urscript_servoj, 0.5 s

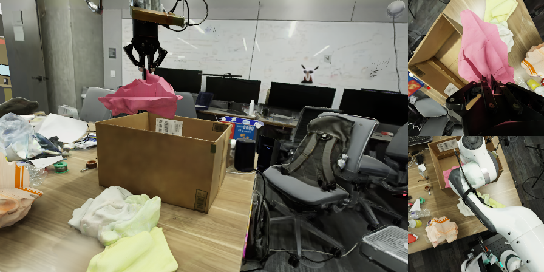R joints -5 9 7 -98 -1 115 -37, 644 19 445, 13 1 -99, -62 78 -8, 10. Camera 3 -264 436, 96 12 -25, 15 -99 9
servoj([-0.0868, 0.1619, 0.1260, -1.7101, -0.0201, 2.0011, -0.6428])
rq_move(226)

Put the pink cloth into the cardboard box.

servoj([-0.0863, 0.4569, 0.1199, -1.3177, -0.0705, 1.9272, -0.7708])
rq_move(254)
